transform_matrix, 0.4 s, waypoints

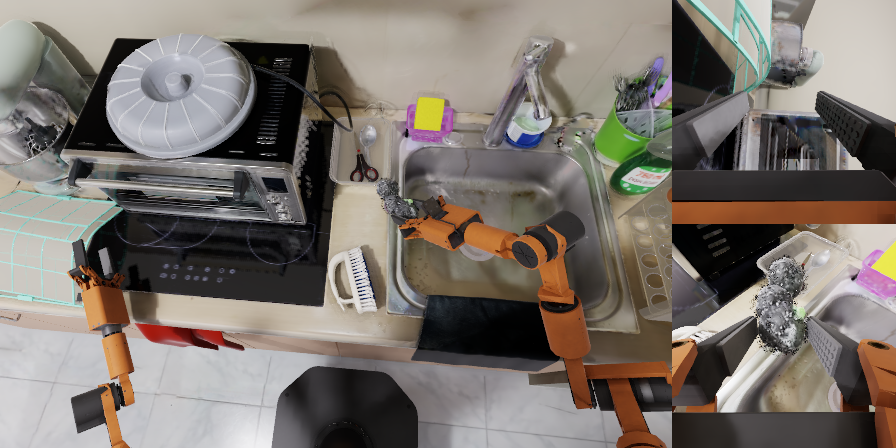R 563 -108 255, 52 48 -71, 68 -74 0, 54. L 426 581 264, 87 48 10, -15 6 99, 71. Camera 176 -14 1037, 40 7 -91, 9 -100 -4
right matrix: 0.521 0.676 0.521 0.563 0.480 -0.737 0.476 -0.108 0.705 0.002 -0.709 0.255; gripper: 0.054
left matrix: -0.465 -0.148 0.873 0.426 0.877 0.057 0.477 0.581 -0.120 0.987 0.104 0.264; gripper: 0.071

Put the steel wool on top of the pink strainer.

right matrix: 0.453 0.770 0.448 0.550 0.542 -0.638 0.547 -0.040 0.707 -0.005 -0.707 0.218; gripper: 0.030
left matrix: -0.465 -0.147 0.873 0.425 0.877 0.057 0.477 0.581 -0.120 0.987 0.102 0.264; gripper: 0.073
